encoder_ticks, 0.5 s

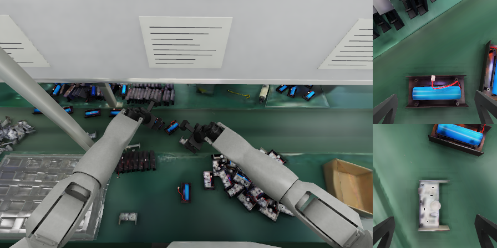R joints -22 -20 52 74 -6 -41 27, 549 34 38, 24 44 -87, 87 -48 0, 88. L joints 22 26 -32 -61 12 35 25, 671 226 33, 45 -30 -84, -56 -83 0, 89. Torso joints -240. Base. Head 0 60. Camera 163 62 878, 49 -1 -87, 0 -100 1
1793,1822,2645,2890,1979,1582,2357,88,2296,2341,1679,1357,2189,2442,2328,89,-240,0,0,2048,2048,2734

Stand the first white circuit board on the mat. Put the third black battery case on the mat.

1793,1849,2646,2858,1983,1594,2336,56,2306,2329,1673,1394,2184,2414,2328,90,-240,0,0,2048,2048,2734
